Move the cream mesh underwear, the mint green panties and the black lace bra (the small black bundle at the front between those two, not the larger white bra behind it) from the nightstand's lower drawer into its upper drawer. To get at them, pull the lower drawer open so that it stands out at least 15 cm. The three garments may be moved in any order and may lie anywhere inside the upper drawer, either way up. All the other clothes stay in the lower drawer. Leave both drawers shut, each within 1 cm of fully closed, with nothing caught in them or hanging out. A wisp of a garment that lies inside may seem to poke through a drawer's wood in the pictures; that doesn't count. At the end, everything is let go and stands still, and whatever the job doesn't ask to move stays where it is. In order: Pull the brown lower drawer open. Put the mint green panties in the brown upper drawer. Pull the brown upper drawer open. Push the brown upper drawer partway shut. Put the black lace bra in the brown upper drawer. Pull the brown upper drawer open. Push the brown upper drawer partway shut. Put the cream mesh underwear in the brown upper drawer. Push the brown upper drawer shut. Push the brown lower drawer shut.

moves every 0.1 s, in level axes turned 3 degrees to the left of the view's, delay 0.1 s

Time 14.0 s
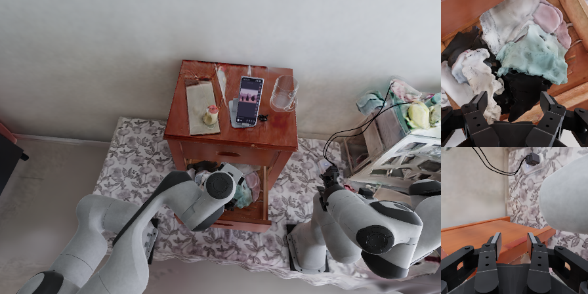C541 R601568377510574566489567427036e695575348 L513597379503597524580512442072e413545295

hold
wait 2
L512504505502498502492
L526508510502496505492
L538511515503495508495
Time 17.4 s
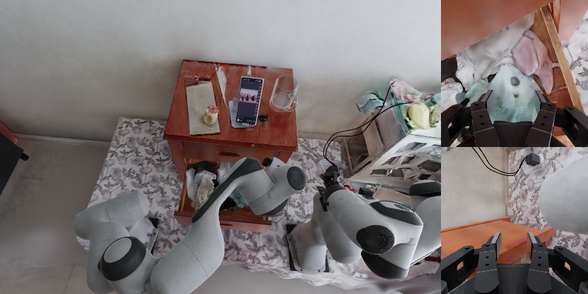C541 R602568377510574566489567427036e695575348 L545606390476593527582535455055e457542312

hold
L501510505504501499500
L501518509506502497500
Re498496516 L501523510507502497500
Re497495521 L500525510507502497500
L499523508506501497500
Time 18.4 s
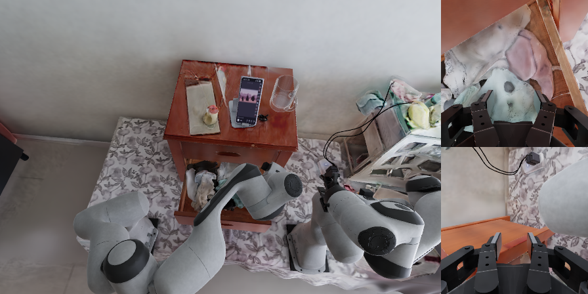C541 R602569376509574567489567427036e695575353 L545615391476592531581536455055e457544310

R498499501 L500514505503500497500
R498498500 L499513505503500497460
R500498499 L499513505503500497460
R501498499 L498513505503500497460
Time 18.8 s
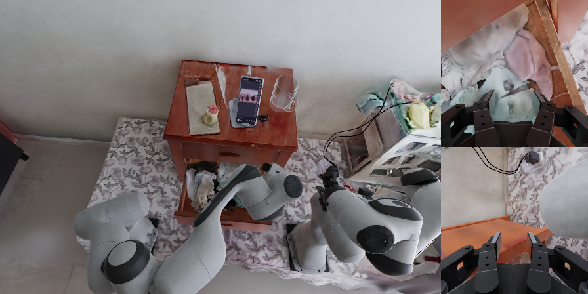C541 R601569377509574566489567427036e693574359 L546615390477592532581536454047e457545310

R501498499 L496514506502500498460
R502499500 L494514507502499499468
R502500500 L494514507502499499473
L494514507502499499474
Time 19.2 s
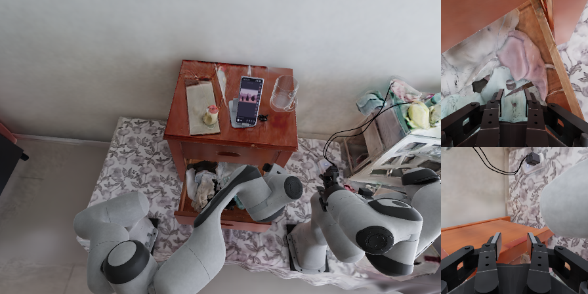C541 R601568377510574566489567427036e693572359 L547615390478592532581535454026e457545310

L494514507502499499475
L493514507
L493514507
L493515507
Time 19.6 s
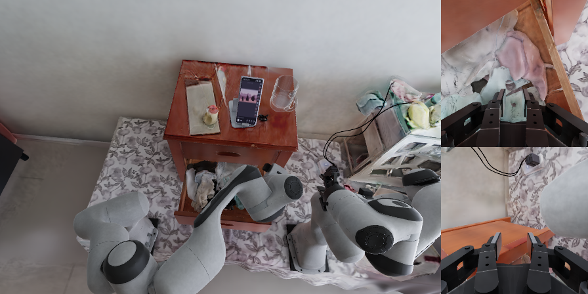C541 R602568377511574566488567427036e693572358 L547615390478592532581535454023e457545310

L493515507502499499478
L493515507502499499479
L493515507502499499481
L492515507502499499482
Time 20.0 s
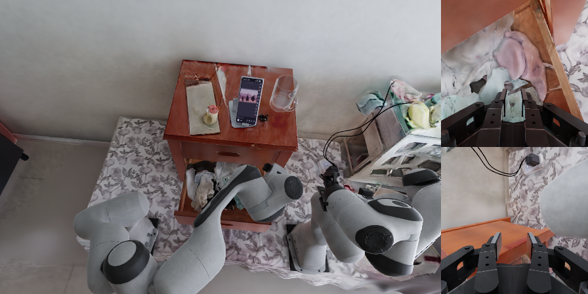C541 R602568377511574566488567427036e693572358 L547615390479592532581535454015e457545310

L491515507502499499487
L491516506501499500489
L491516506501499500490
L491516506501499500490
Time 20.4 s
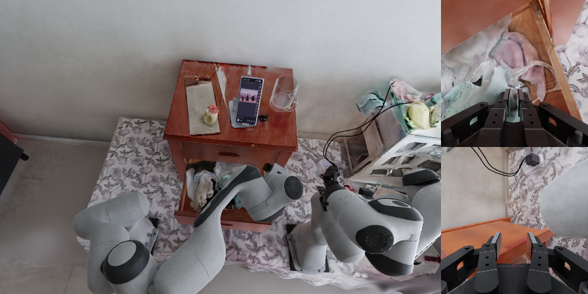C541 R602568377511574566488567427036e693572358 L547615390479592533582535454010e457545310

L491516506
L491516506
L491516506
L491516506
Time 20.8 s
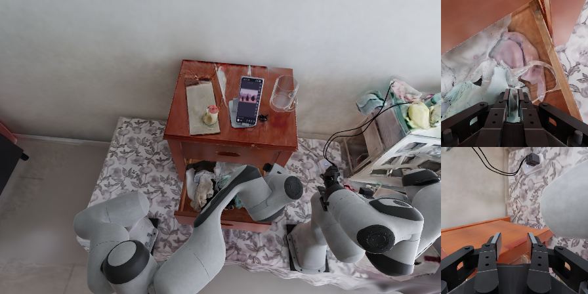C541 R602568377510574566489567427036e693573358 L547615390479592533582535454010e457544310

L489504497
L486493487
L483480482
Re496496517 L482468479
Re495495521 L485469484
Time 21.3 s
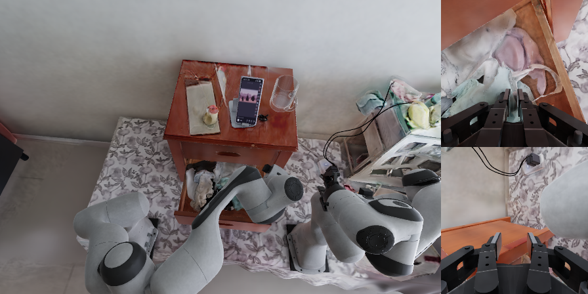C541 R602568377510574566489567427036e693573358 L545612387478592532581535454010e455544309

L484464491502499498490
L484461496502498497490
L483460498501497497490
Re492492523 L479458497500496496490
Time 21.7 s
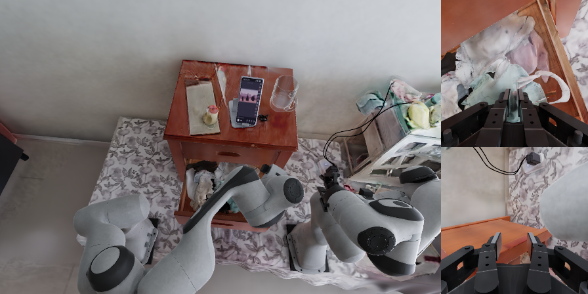C541 R602569376509574567489567427036e693573362 L542601384479592532582534455010e450542307

Re492491522 L476457496499494494490
R498498501 L473456494498493493490
R498496501 L478468495498495494490
R499495501 L476469495497495493490
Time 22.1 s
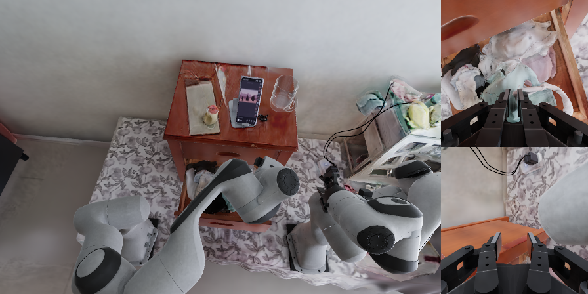C541 R602570376509575566489566426036e691572367 L536589384481594529586530460010e445540306

R500495501e496493506 L474469495497494493490
R501496501e497495506 L471465494496493492490
R500498501 L476471494497494493490
R486503504502500500500 L476469494497494492490
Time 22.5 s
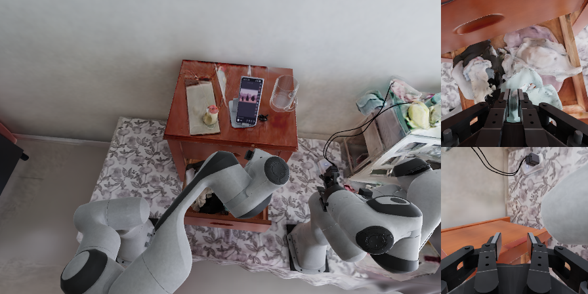C541 R602569377511574566488567427036e690570369 L530579383484596525591524465010e440538306

R473507507504499500500 L475468495498494492490
R461510510506499499500 L472464496497494492490
R463511508505499499500e495474488 L476470496498496493490
R460513508506499499500e494469480 L475469498499496493490
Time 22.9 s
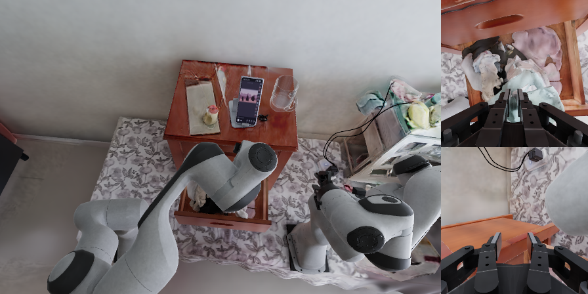C541 R596569379511572569489569429036e688565369 L523569383488597521594517471010e435536306

R458513509506500499500 L474467498499496493490
R455514512507500499500 L471463499499495493490
R465513510506501499500e494469467 L476469498500497494490
R463513510506500499500e491466463 L476467498500497494490
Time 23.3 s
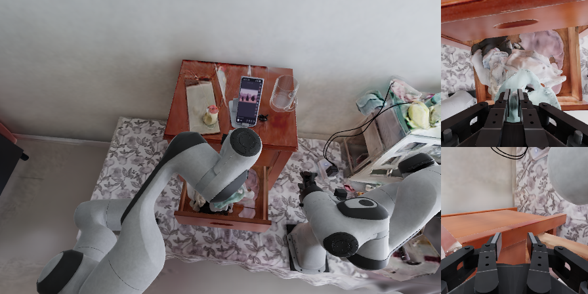C541 R584571381511568573490574433036e685555366 L516560385492598517596512476010e431534306

R461513511506500499500 L476464498500497494490
R457514514507500499500 L474459499500496494490
R465513511506500499500e483466463 L479465497500497494490
R463514511505500499500e478464461 L478463497500498494490
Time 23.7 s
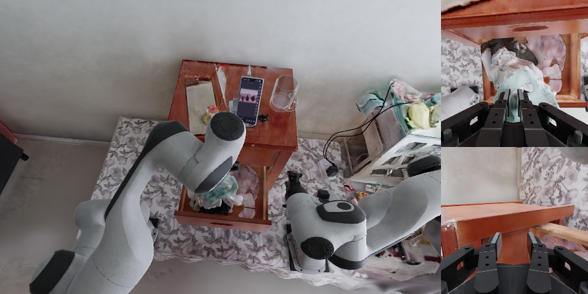C541 R574573384512563577490578438036e681545358 L509551387495599515598508481010e429533307

R461513512506500499500 L477462497500498494490
R457512513507500499500 L475458498500497494490
R465509510506500499500e470467462 L480465497500498494490
R462509509506500499500e463465460 L488476495500500496490
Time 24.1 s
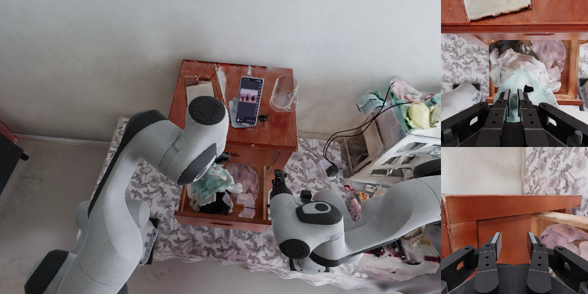C541 R563577387512559580491581442036e673534350 L502542388499599514599504485010e427532308

R458508510507500499500 L496486494500501497490
R453508512508500499500 L500492493
R464508509506500499500e458472467 L501494493
R462511511506500499500e453474467 L500494493
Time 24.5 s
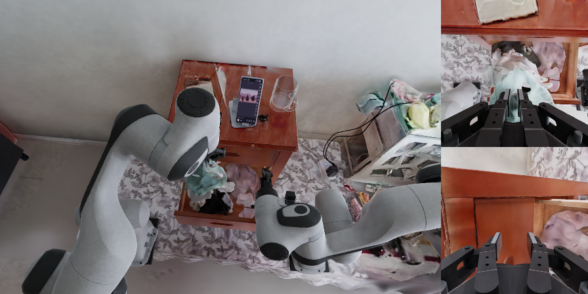C541 R553579390513554583492584447036e662524342 L500538389500599513599502487010e427531308

R460512514507499499500 L500494492
R456513518508499499500 L500494493
R466511514505499499500 L500496494
R468516518505499499500e452484480 L499498496
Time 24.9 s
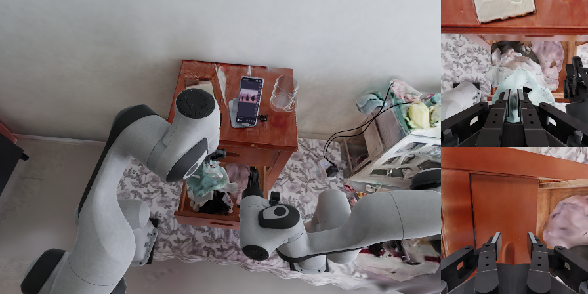C541 R543582394514547587492588453036e649517335 L500537387501599514599501486010e426531308

R468518522506499499500e450487478 L499500498
R468519526507499499500 L500501500
R474517522505499499500
R478516521504500500500
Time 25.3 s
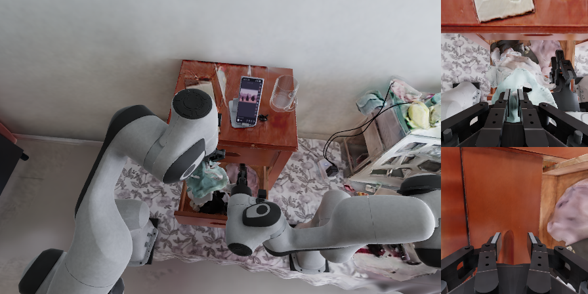C541 R534586400514542590494591459036e635513330 L500536387502599514599501485010e425531308

R481514519504499501500e461506455
R484511517504499501500e465510453
R488510515504500501500
R493509512
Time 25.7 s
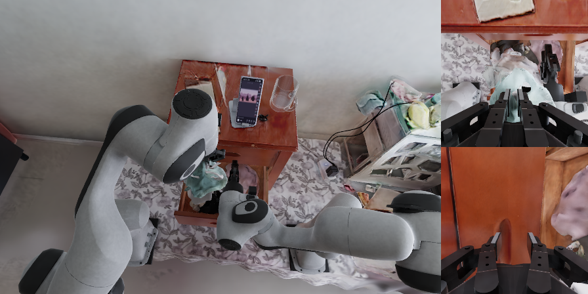C541 R528590406514538592495593463036e623513320 L500536387502599514599501485010e425531308

R495507508502500501500
R496506507e484513468
R497505505
R499504505502500501500
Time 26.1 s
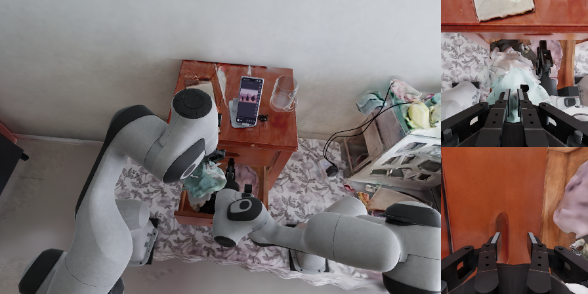C541 R526593409514536592496593465036e616515314 L500537387502599513599500485010e425531308

R499504506e486515469
R500505505e487516467
R501503504
R503501502
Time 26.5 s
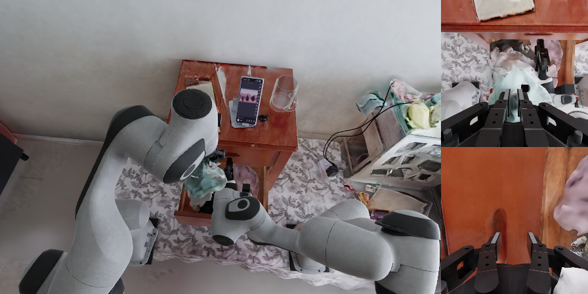C541 R524594411514535593495594465036e613517310 L500537387502599513599500485010e425531308

R503501501
R503501500
R504502500
R504501501
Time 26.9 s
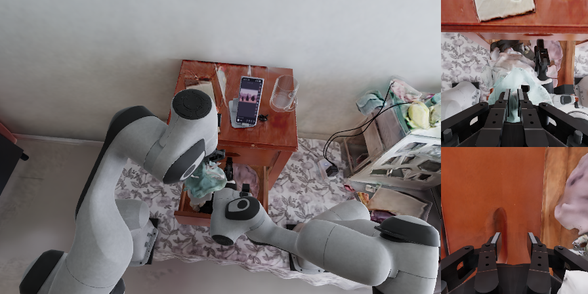C541 R524594411514535593494594466036e612518308 L500537387502599514599500486010e425531308

R505501501
R504501500
R503501500
hold
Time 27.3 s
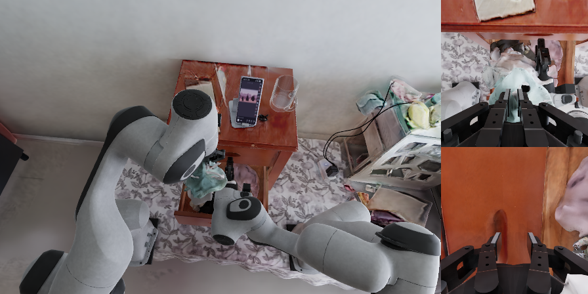C541 R525594411514534593495594466036e611520305 L500537387502599514599500486010e425531308

hold
hold
hold
hold
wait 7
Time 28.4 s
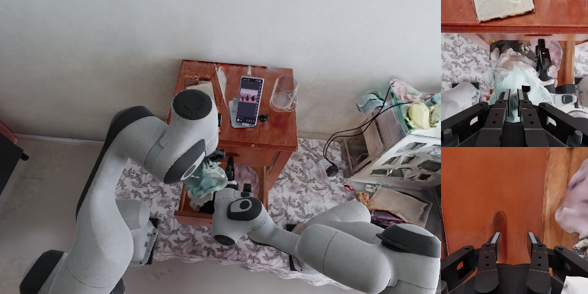C541 R525594411514534593495594466036e612520304 L500537387502599514599500485010e425531308

hold
hold
hold
hold
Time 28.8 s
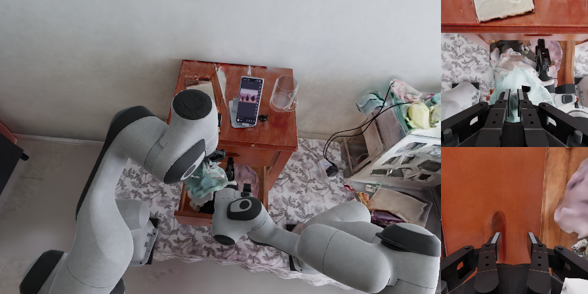C541 R525594411514534593495594466036e611520304 L500537387502599514599500485010e425531308

hold
hold
hold
hold
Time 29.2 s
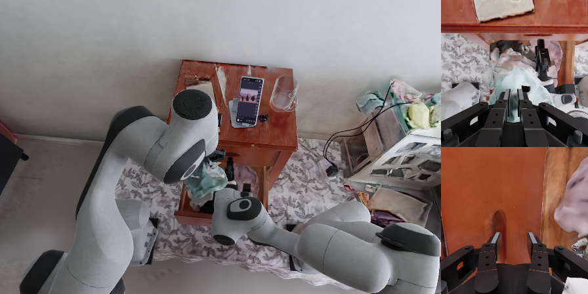C541 R525594411514534593495594466036e612520304 L500537387502599514599500485010e425531308

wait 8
R512495491498500500500
R523491483496500501500
R534487475494500501500e552524467
R532487478497500500500e544528462
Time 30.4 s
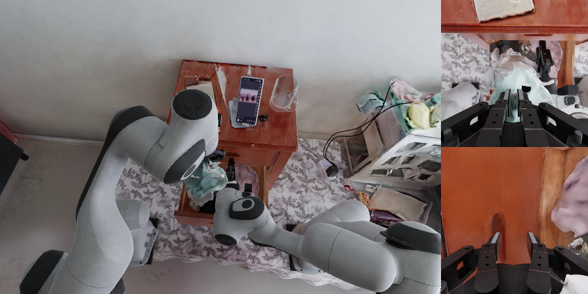C541 R527594409514539591494592462036e616520304 L500537387502599514599500485010e425531308

R537483478498500500500
R541481479498500500500
R547481478496500500500
R538485483e553532479
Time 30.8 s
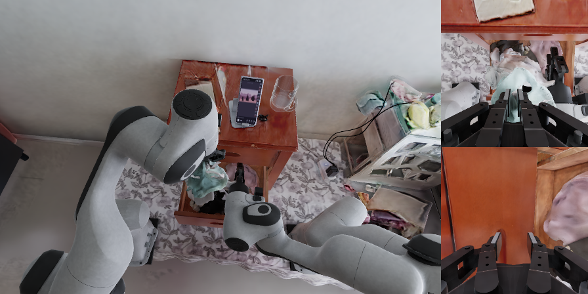C541 R535590402514544589493590456036e629525298 L500537387502599514599500485010e425531308

R539486483497499501500e556535483
R543486484496500501500
R549485483495500501500
R539488487497500501500
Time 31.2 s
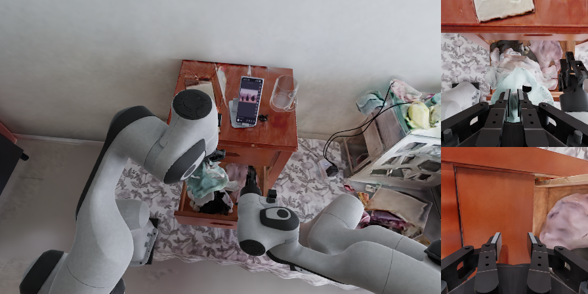C541 R545586396514549586493587451036e644532296 L500537387502599514599500485010e425531308

R541488487497499501500
R544489488496499501500
R550488488495500501500
R540490491496499501500
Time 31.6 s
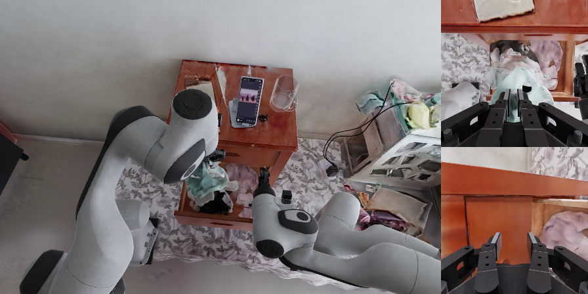C541 R555583392514554583492584447036e658540297 L500537387502599514599500485010e426531308

R541490489496499502500 L504509500501502502490
R543490489495499502500 L509518500501504503490
R549489487494500502500 L513527500502505504490
R538491490496499502500 L509523500502504504490
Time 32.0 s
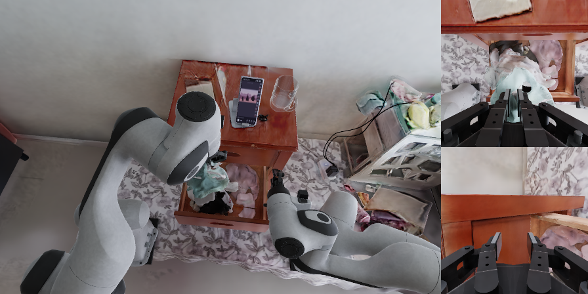C541 R566579389514559580492581442036e671551301 L502539387501599514599502483010e426531308

R539492489496499503500e538552517 L509524499502504504490
R542492489496499503500e537553522 L509525499503504504490
R547491487494499502500 L510528499503505504490
R536493491496499502500 L506522499503504503490
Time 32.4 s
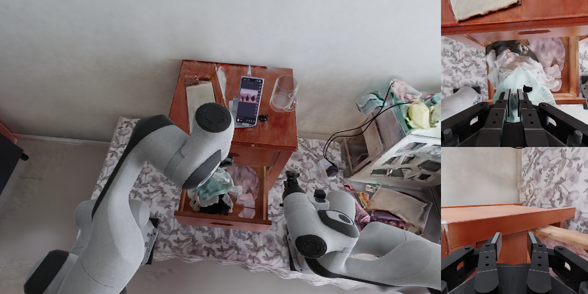C541 R577576385514564576491577437036e680562305 L506547387497599516597506479010e427532307

R538490491497499503500 L506523499503504503490
R541488491497499502500e525544529 L507524499504504504490
R545487489496500502500e524542535 L508526498504504504490
R536487491497499503500 L506522498504504503490
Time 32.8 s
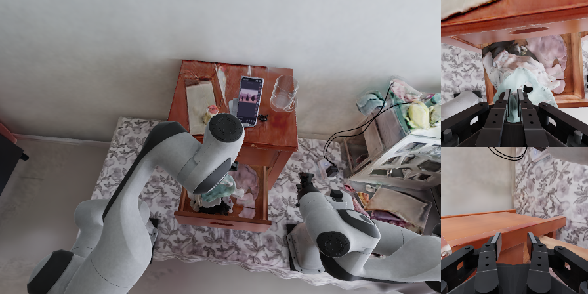C541 R587574381513568572490573432036e687572312 L510554387494598517596510475010e428533306

R531488493497498503500 L504520498503503503490
R528489495e514523533 L502516499503503502490
R528489496499501501500e511518532 L502515499503503502490
R525490497 L502513499503502502490
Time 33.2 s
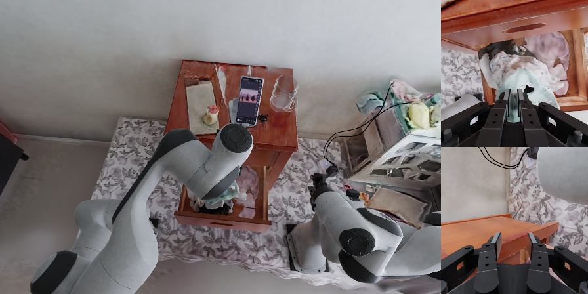C541 R596572378511572568490569428036e692579322 L512560387491598519595514471010e429534306

R520492498500501502500 L501511499503502502490
R517493499500502503500e507508531 L500509499503501501490
R516493499500502503500e506506532 L500507500503501501490
R514494500501502503500 L499506500
